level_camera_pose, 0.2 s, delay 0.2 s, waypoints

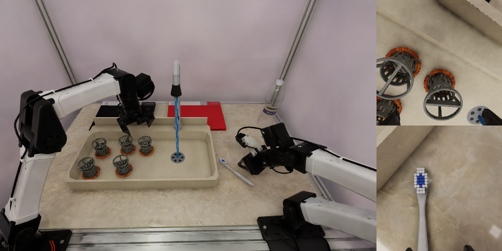R 230 565 433, -38 79 48, 77 -2 64, 37. L -191 509 551, 2 99 15, 84 -10 53, 78. Camera 638, 2 66 75, 100 -2 0
R558641358462579548577498564037 L452627388502599515584490553078

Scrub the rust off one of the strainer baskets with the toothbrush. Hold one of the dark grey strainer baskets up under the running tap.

R557644355461582542574500568036 L455627385502600504582496557078
